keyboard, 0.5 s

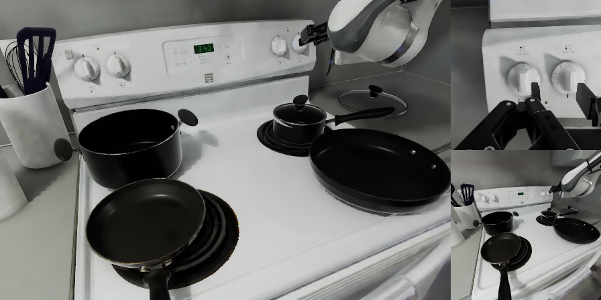R 230 162 820, -35 47 81, -93 -4 -38, 45. Camera 398, -1 53 85, 100 2 0

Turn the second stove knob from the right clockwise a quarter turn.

> a19 r2 s2 i1
